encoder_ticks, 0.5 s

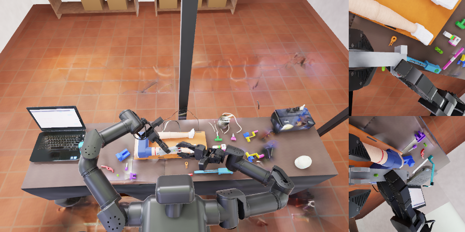R joints -33 -79 53 -130 -6 -13 20, 376 -44 219, 32 88 -36, 58 12 80, 52. L joints -118 36 -118 -93 101 54 -49, 375 22 217, -38 -58 -72, -78 -22 59, 27. Camera -82 -1 1339, 53 -2 -84, -4 -100 0
1671,1146,2655,567,1983,1900,2271,52,700,2456,700,991,3194,2661,1492,27

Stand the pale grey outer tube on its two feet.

1667,1176,2659,566,1993,1927,2280,39,700,2456,700,991,3194,2661,1492,16
